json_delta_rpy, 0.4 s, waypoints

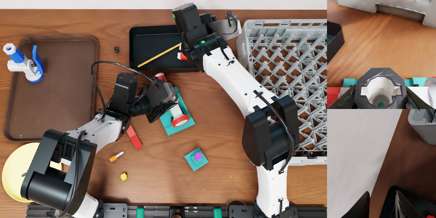R 551 -102 201, 76 -39 -52, -64 -35 -68, 24. L 345 21 100, 36 -80 -48, -91 -41 0, 36. Camera 29 38 898, 34 1 -94, 1 -100 0

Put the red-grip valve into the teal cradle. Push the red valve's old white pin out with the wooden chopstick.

{"right": {"position": {"x": -0.1, "y": 0.0, "z": 0.8}, "rotation": {"roll": -0.1, "pitch": 0.2, "yaw": -0.1}, "grip": 0.27}, "left": {"position": {"x": 0.2, "y": -0.3, "z": 0.6}, "rotation": {"roll": -0.1, "pitch": 0.3, "yaw": -0.1}, "grip": 0.73}}
